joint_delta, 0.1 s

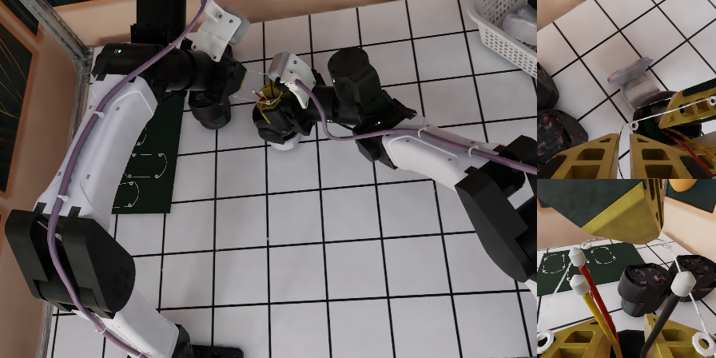R joints 40 134 94 26 -36 -8, 428 173 146, 24 95 -19, 97 -25 0, 19. L joints -5 103 94 -49 16 21, 449 215 195, 49 -31 -82, -53 -85 1, 4. Camera -10 -20 877, 36 22 -91, 8 -98 -20

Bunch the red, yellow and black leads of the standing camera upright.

R498493493500500501502 L500500500500500500496
